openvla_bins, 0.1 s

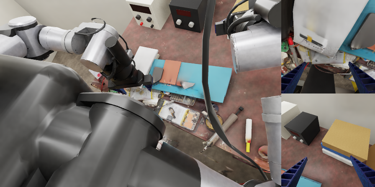R 291 -211 538, 26 -54 80, 93 -8 -35, 103. L -13 -10 777, 35 38 86, 94 -11 -33, 102. Camera 705, -34 -38 -86

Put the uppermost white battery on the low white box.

128 128 128 128 128 128 255 129 128 130 128 128 128 255
